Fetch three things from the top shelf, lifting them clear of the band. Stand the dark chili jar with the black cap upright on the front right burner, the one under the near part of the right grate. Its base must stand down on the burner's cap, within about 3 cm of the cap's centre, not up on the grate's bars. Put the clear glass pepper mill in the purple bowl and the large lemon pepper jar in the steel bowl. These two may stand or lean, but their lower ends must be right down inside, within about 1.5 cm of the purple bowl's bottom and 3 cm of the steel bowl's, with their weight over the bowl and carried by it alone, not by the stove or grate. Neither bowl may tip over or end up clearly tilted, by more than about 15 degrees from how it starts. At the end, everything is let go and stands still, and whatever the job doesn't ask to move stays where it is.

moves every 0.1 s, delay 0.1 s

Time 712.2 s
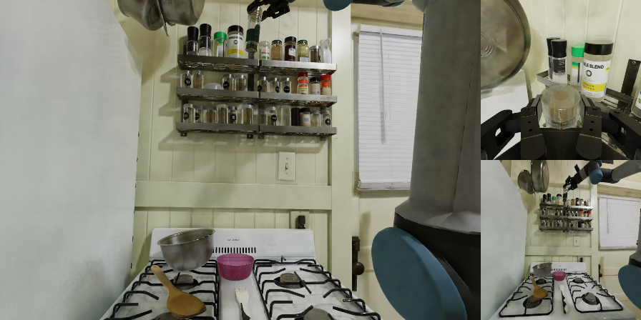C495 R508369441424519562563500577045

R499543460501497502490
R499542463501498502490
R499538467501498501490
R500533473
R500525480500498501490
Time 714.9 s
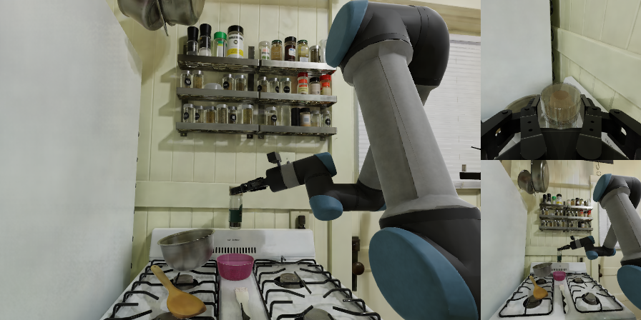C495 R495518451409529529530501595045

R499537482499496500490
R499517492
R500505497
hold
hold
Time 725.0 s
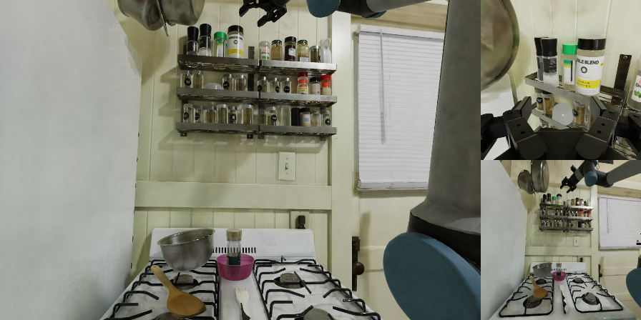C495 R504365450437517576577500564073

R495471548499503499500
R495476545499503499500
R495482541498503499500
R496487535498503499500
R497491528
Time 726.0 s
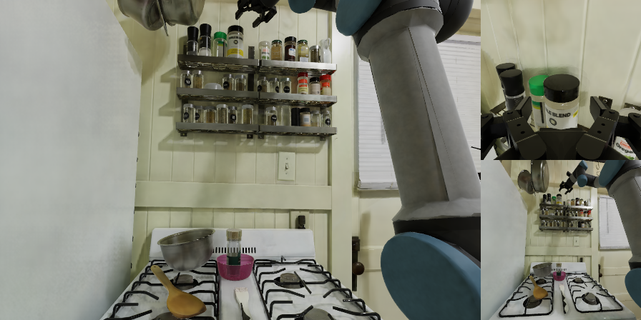C495 R501352475442521579580500559073

R500502501
hold
hold
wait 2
R497501505
R493502509
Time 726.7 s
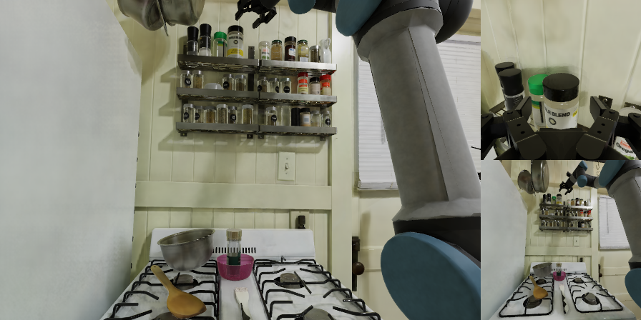C495 R501353476442521579581500559073

R490503513
R490503513
R490503513
R490503513
R489504513
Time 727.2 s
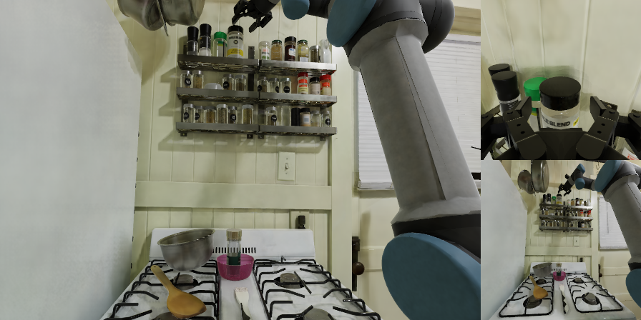C495 R497354482442521579581500559073

R491503511
R491503511
R491503511
R489504513
R492504509
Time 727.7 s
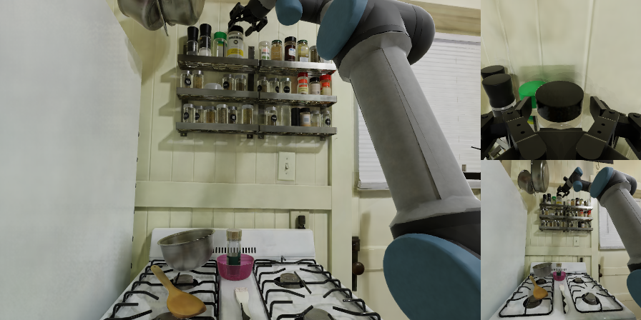C495 R493355487442521579581500559073

R494503507
R495502505
R495501504500500500460
R497501501500500500460
R499501500500500500460
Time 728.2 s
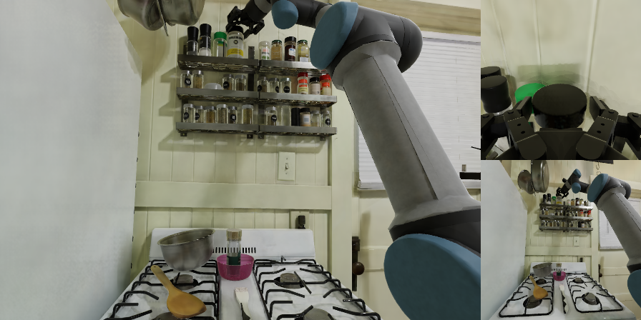C495 R491356489442521579581500559061

R499501500499500500460
R499501500499500500460
R499501500500500500460
hold
hold
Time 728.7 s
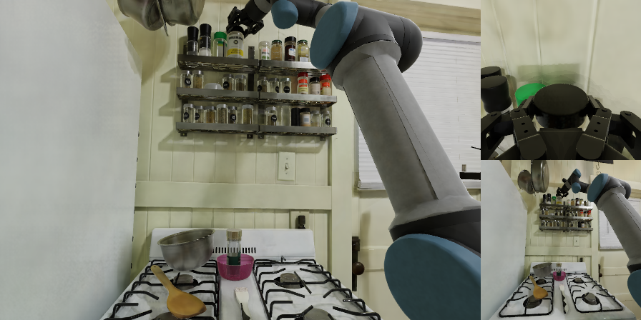C495 R491356489442520579581500559061

hold
hold
R500495499501500501490
R502490497502500502490
R503484496504500503490
R504483495504500503490
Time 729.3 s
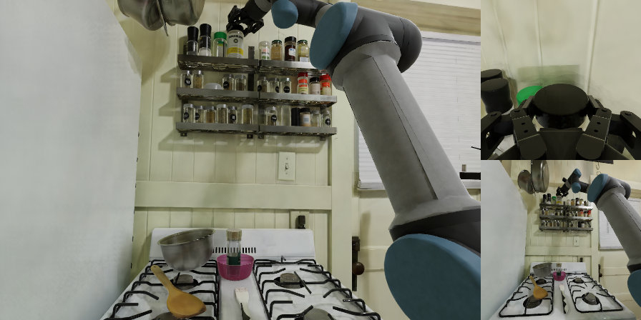C495 R492354488442518579581500559061

R504483494504500503490
R504486492503500502490
R503487489
R503489485501500500490
R502492483499500499490
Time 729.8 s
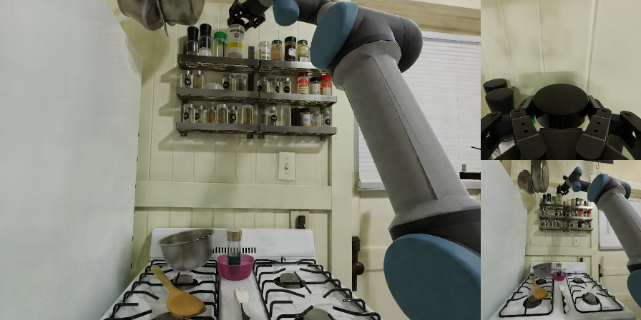C495 R492349486441515580581500559061

R501494482498500499490
R500494483498500498490
R501491483
R503488482
R504487482502500501490
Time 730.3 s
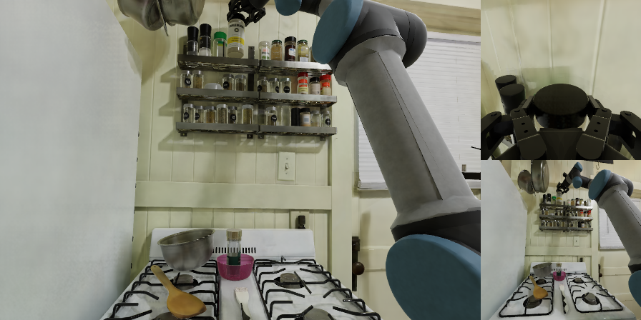C495 R492348480442519579581500559061

R503486482
R503486482
R503486482
R503490487
R502492492
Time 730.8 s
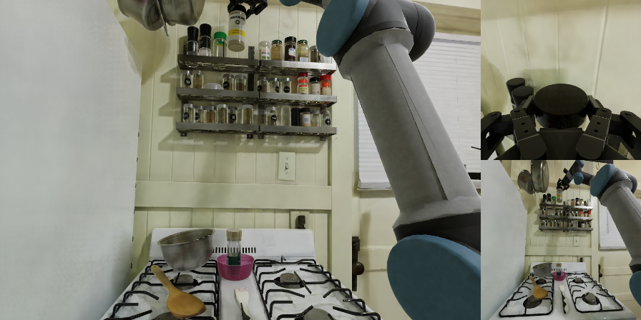C495 R493344474442518579581500559061

R501494495
R501495495
R501496497
R502496497
R501496497
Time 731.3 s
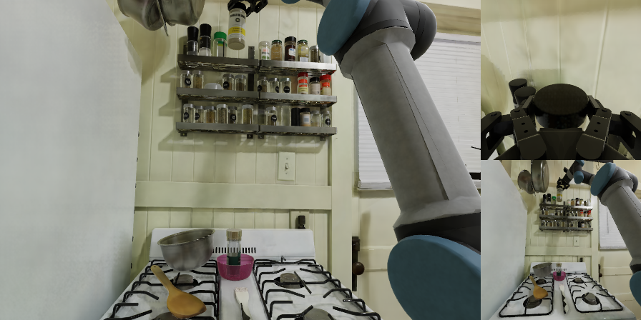C495 R494343473442517579581500559061

hold
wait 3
R500500499
R500501495
R500502490
R500504483501499500490
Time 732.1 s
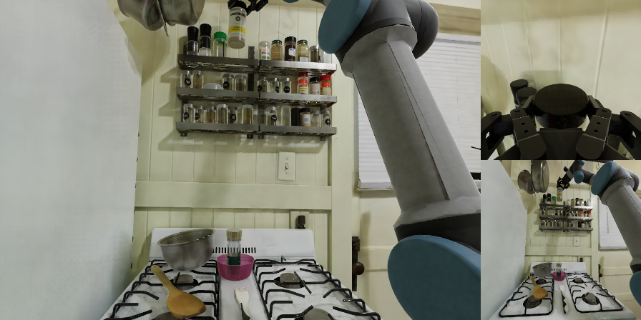C495 R494343471442517579581500559061

R500507477
R501512471502498500490
R501516466502498500490
R503521463502497500490
R503525459
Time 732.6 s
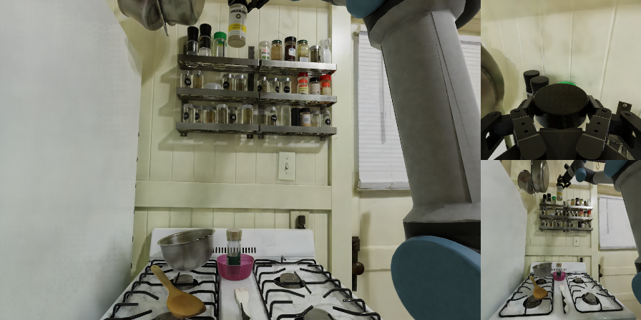C495 R494349459440515578579499561061

R505531457502498500490
R506535454502498501490
R507539455502498501490
R507540457502498500490
R507540460502498500490
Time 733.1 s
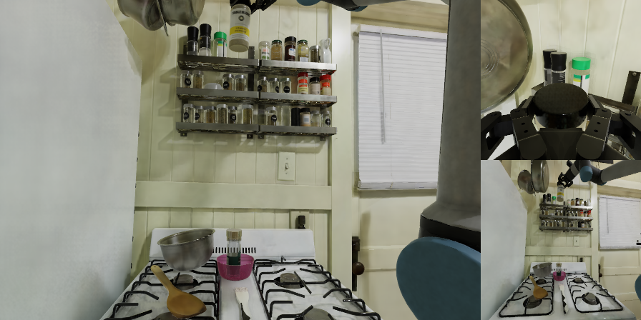C495 R497365439437512577577498563061

R507537464
R506533470501498500490
R504526477
R503517486
R501507494
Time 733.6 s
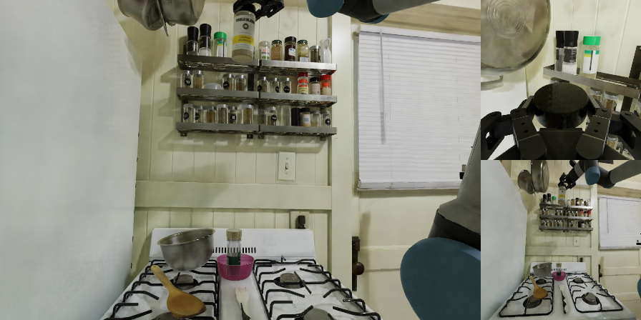C495 R500378426435511576576497565061

R500502499
hold
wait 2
R496506505
R487521517499499499490
R472544534498498497490
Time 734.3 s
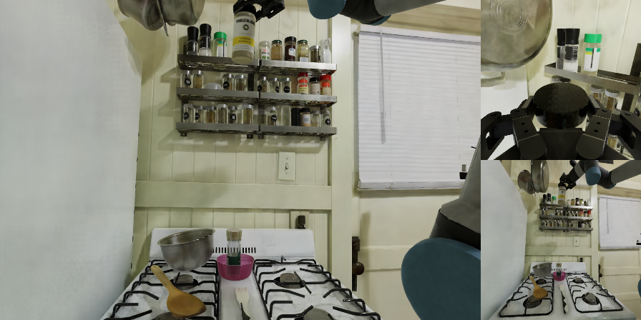C495 R499381428435511575576497565061

R458569549497496496490
R447593555497495495490
R441614554496495495490
R437631546496495493490
R459589527497497495490
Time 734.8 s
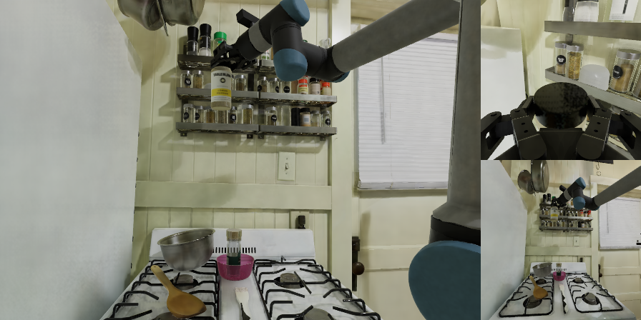C495 R476423450432520570571495571061

R461595518497496495490
R460609511497495495490
R464598509497496495490
R470593500498496495490
R473598492498496495490
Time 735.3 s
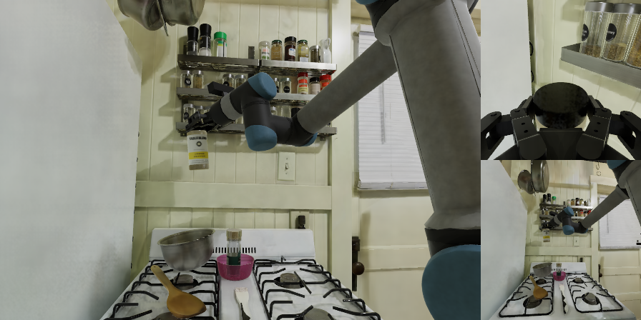C495 R460462455429527565566492575061

R469626484497495494490
R478605480498496495490
R486580481498497496490
R492550487499497497490
R497523493
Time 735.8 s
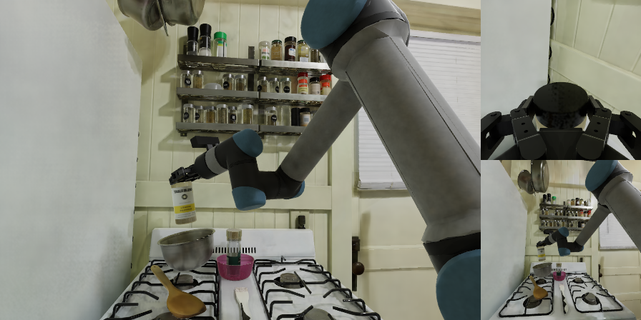C495 R450506448427534560560490579061

R499507498
R500503499
R500502500
R500502500
R500502500
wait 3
R501507500
R502512500
R503517500
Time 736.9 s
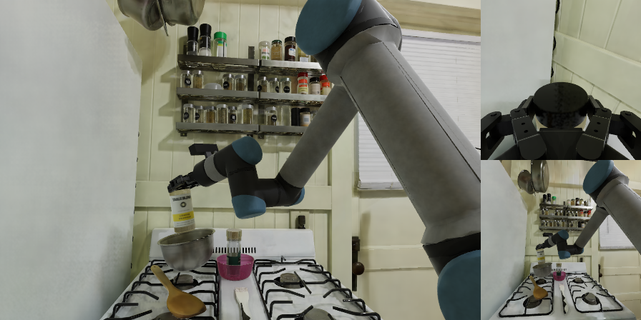C495 R450510448427535559560490580061

R504516500
R504517501
R503514501
R503514501
R503514501
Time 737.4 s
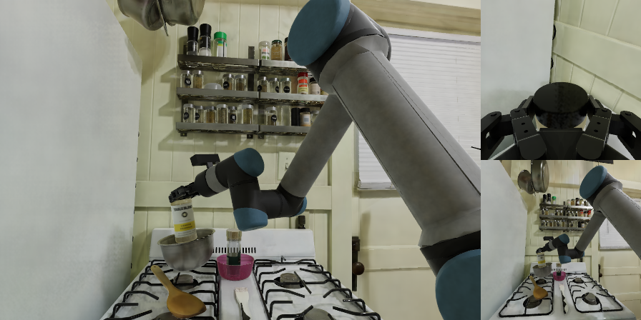C495 R451516448427535559560490580061

R504516501
R503516501
R503515501
R503513501
R503509501
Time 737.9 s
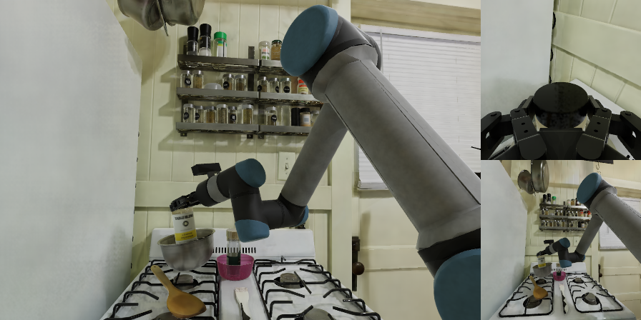C495 R453523448427535559560490580061

R503508500
R502508501
R502509501
R502508501
R502507501
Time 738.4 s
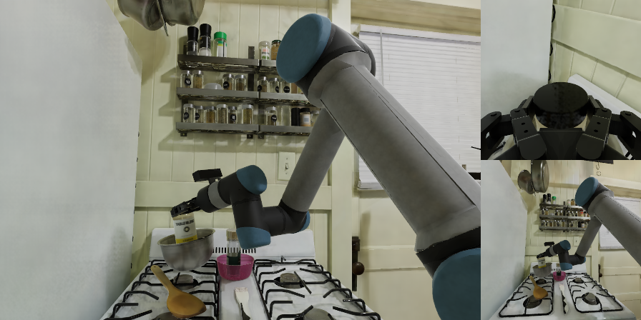C495 R453527448427535559560490580061

R502507501
R502507501
R502506500
R502505501
R502504501
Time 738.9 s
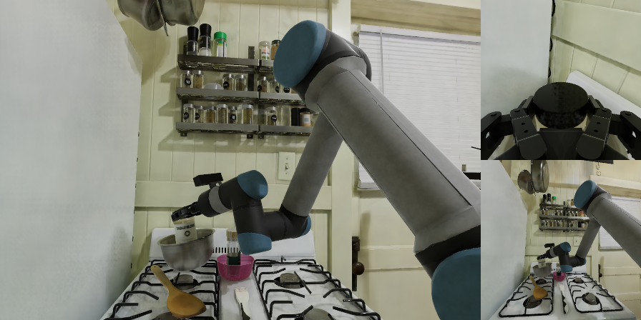C495 R454530448427535559560490580061

R502504501
R501503500
R501503501
R501503501
R501503501
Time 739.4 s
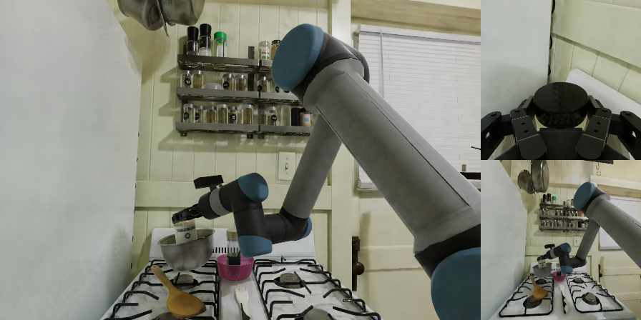C495 R454531448427535559560490580061

R501503500
R501503500
R501502501
R501502501
R501502501
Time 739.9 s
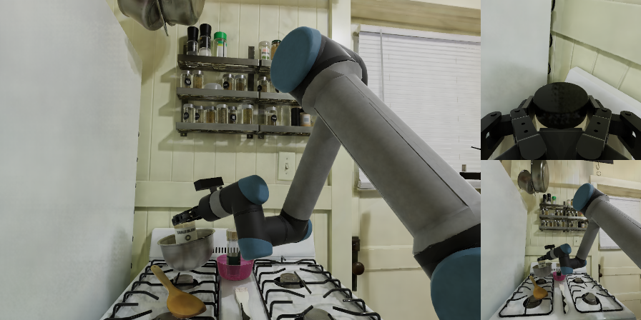C495 R454532448427535559560490580061

R501503501
R501503501
R501503501
hold
hold
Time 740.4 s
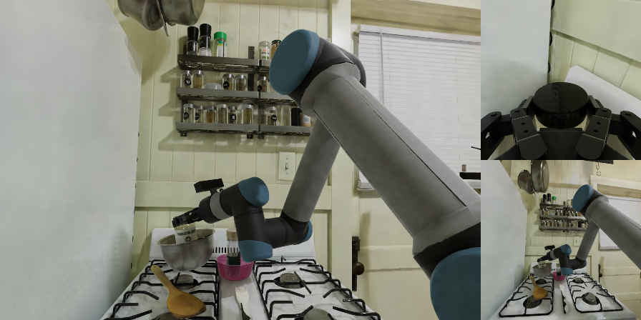C495 R454534448427535559560490580061

hold
hold
R501499500500501500516
R501500500500500500516
R500500500500500500516
R500499500500500500511
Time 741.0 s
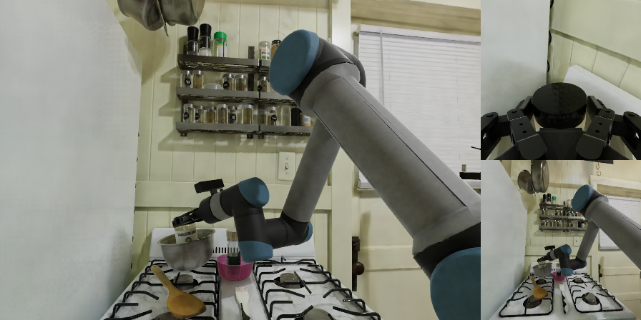C495 R455534448427535559560490580077

hold
hold
hold
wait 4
R503496497
R506492494
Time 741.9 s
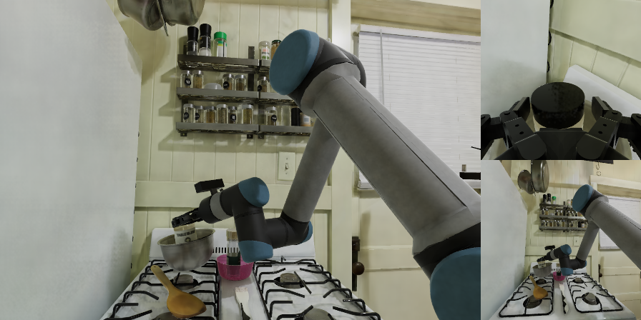C495 R455534448428535559560490579077

R509489491
R510490492
R509489493
R507487494
R506485494
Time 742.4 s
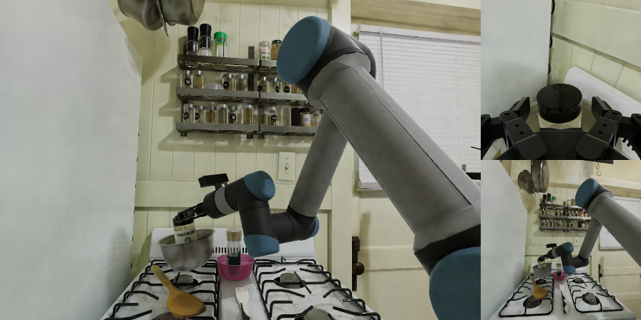C495 R458528444428535559560490579077

R506485495
R504490497
R502496499
hold
hold
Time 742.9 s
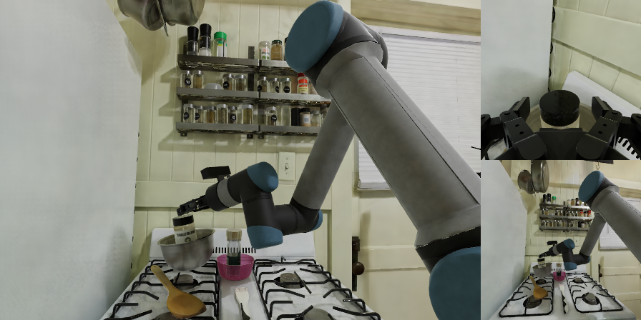C495 R460525443428535559560490579077

hold
R503495503
R508478512501503501500
R516452524501507502500
R526425533502511503500
R537401537502513504500
R550383535503516504500
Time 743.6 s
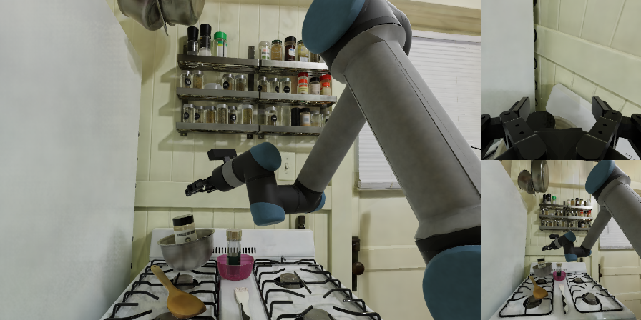C495 R468502453434532568569490572077

R562370527504518505500
R574362513504519505500
R550409504503512504500
R555409493503512504500
R563405481504514505500
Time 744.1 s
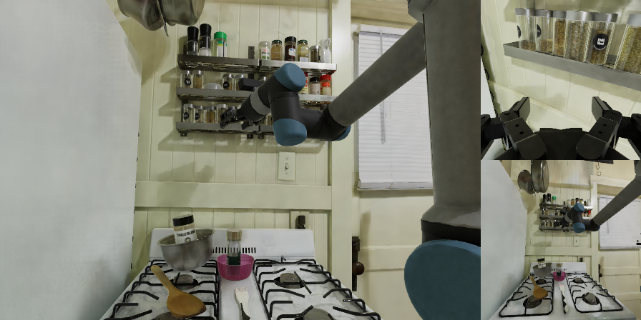C495 R492454459449526582584492554077

R557413481504512504500
R555423472503512504500
R558425464503512504500
R575406446505515506500
R562427448504512504500
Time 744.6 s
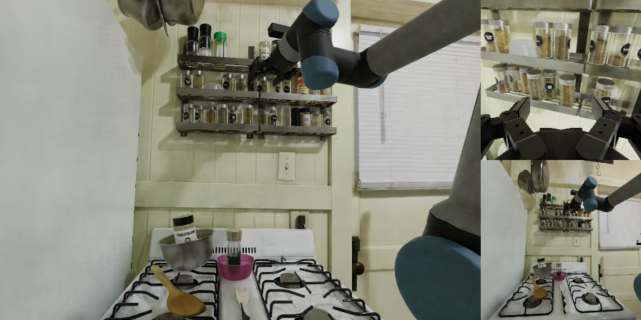C495 R523413444467517593594496535077

R547448455503509503500
R529468471502506502500
R513485487501503502500
R503495497
R501498500
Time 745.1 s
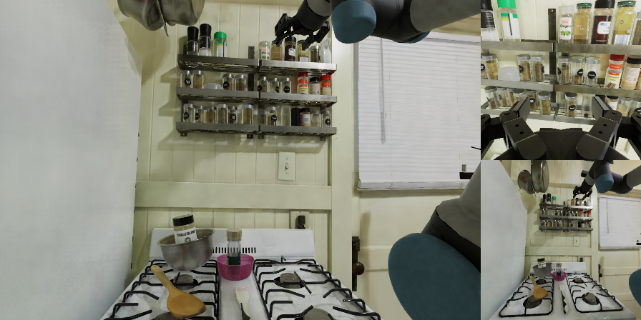C495 R535400431474514596597499526077

hold
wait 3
R500497502
R500491508499501499500
R500482516498501499500
R501473524497502499500
